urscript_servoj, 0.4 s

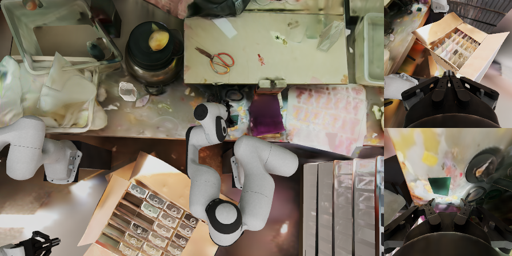R joints -19 -63 102 -170 60 128 -135, 223 -380 61, 17 -51 -84, 97 23 6, 68. L joints -95 -78 -66 -145 -39 105 -100, -360 335 301, 13 -50 -85, -97 -26 0, 1. Camera -89 -187 1456, 17 1 -99, 4 -100 0
servoj([-0.3398, -1.1067, 1.7875, -2.9726, 1.0468, 2.2320, -2.3572]) # right
rq_move(50) # right
servoj([-1.6658, -1.3692, -1.1525, -2.5300, -0.6730, 1.8403, -1.7405]) # left
rq_move(251) # left

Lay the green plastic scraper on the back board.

servoj([-0.3200, -1.0516, 1.7981, -2.9977, 1.0899, 2.2257, -2.3795]) # right
rq_move(49) # right
rq_move(254) # left
